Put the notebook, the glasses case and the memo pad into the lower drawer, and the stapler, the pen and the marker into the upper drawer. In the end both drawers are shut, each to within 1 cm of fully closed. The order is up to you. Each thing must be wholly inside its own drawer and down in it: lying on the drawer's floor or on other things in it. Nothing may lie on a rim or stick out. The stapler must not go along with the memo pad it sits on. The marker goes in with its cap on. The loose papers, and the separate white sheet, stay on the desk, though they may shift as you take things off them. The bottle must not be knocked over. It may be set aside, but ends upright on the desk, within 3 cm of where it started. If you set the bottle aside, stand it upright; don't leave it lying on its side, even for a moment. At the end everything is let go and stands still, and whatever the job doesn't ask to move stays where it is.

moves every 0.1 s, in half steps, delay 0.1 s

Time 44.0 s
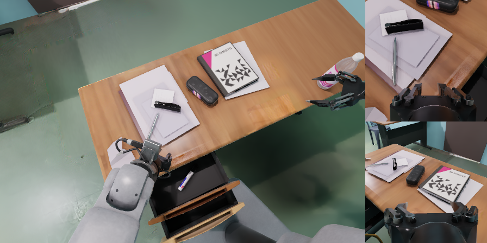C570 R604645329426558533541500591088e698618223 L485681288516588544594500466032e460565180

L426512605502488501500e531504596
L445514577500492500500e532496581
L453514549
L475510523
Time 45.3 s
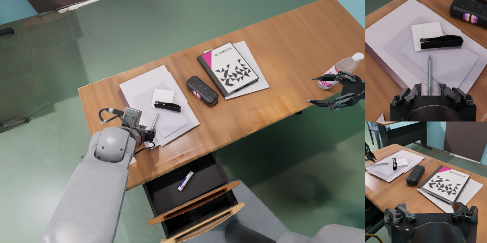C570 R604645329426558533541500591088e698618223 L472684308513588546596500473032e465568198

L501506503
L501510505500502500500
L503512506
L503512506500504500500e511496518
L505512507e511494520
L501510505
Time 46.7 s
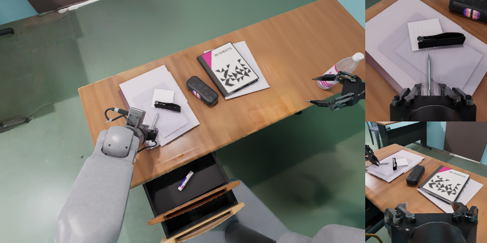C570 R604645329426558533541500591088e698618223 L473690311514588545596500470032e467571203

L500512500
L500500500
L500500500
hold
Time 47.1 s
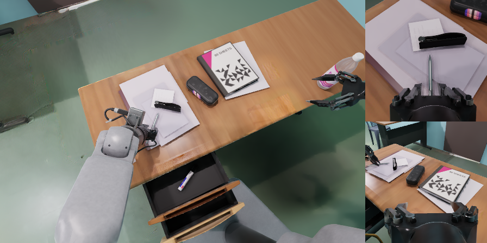C570 R604645329426558533541500591088e698618223 L473690311514588546596501471032e466571204

hold
L501504498500500500468
L501504498500500500468
L501504498500500500480
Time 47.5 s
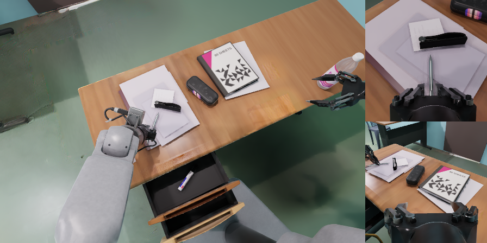C570 R604645329426558533541500591088e698618223 L473691311513588546596501471014e467571204

L500502500500500500494
L500502500500500500494
L500502500500500500494
L507488483
L513474468
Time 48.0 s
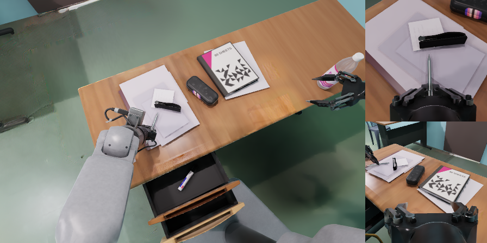C570 R604645329426558533541500591088e698618223 L473691310513588546596501470007e466569201

L529462429500506500494
L541458397503510499494
L552468373501512498494
L557474364498512499494e495446400
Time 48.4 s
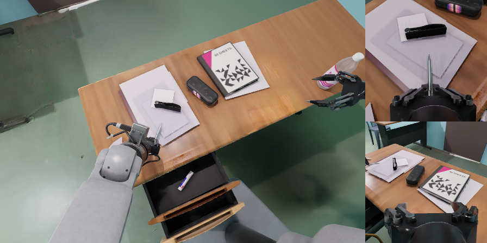C570 R604645329426558533541500591088e698618223 L478685295515588546594501466007e464563190

L560480364498514499494e500454399
L555486363500516500494
L553500362501516498494
L551508363499514497494
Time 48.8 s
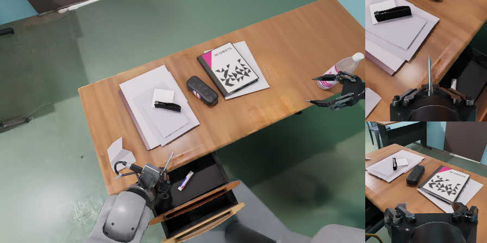C570 R604645329426558533541500591088e698618223 L489682267520588543590501457007e462556170

L529554404498514499494
L509596448501514498494
L487624495498512499494
L473632531496510500494
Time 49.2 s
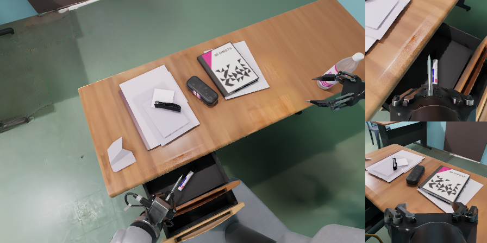C570 R604645329426558533541500591088e698618223 L494695251525587541585501447007e460561163

L473610542500508500494
L480592530500506500494
L488564516
L494542510
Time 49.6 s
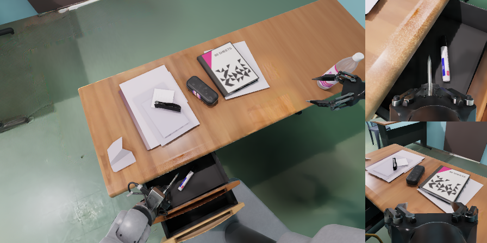C570 R604645329426558533541500591088e698618223 L490716256527588539582500442007e456574178

L495528509
L496524507
L497512505502500501518
L498502503502500501518
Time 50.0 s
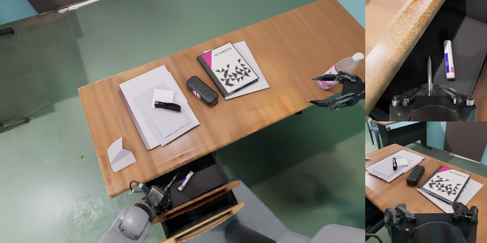C570 R604645329426558533541500591088e698618223 L489723257527588539581500442008e456579182

L500498504500500500514
L500498504
L500498504
L498498503
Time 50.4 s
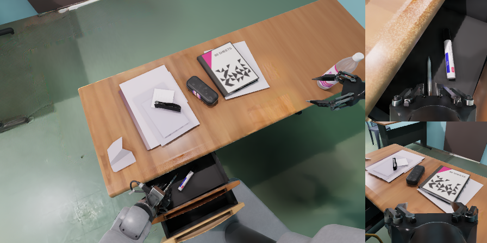C570 R604645329426558533541500591088e698618223 L489723257527588539581500442023e456579182

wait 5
R481504501 L500484496503498499500
R462508501 L500466491
R421516497e508476542 L502436471511486497500
R394524497e512468564 L503414454522476494500
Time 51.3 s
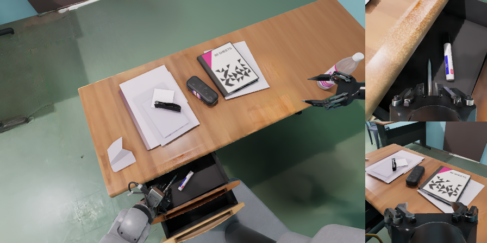C570 R598646330426558535542500591088e698619227 L489718257527587542583502444023e456577175

R374534490498496499491 L511408428528468491491
R369532492498496499491 L514406418532462488491
R364528492500496500488e489476625 L519422403534460485488
R366530493500498500492e481452639 L517438397536458486493
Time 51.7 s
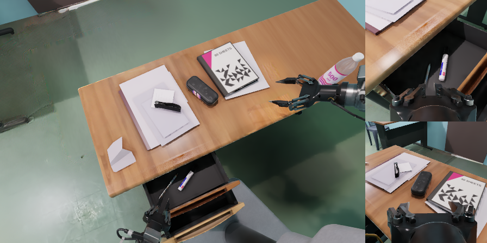C570 R573652331426558535542500591080e698615246 L488700243518574565594507466015e459573141

R370538490498496499490 L512482390536458486493
R371534493498496499493 L512514390538456485500e541522429
R372534498495494488490 L499564405530458487493
R373536497493488475493 L494608430520466486500
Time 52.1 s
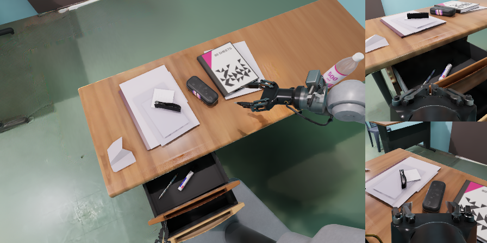C570 R546659330426559533541501591068e687604277 L489696224502553585600505495002e471582111

R373532504494484471489 L482580483513480494500
R376534507493484468493 L481552505504490498500
R377536513492484466492 L484514516
R376534515492484466500 L492502507
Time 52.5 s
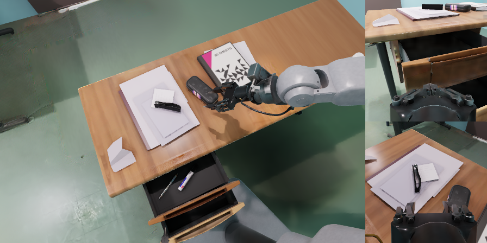C570 R520667328438576520530500595056e654581308 L487710220494547588600499507000e482603098

R380532517493488473500
R384532517493492475500
R418528515497496485500e360460496
R443518516500498496500e404462487
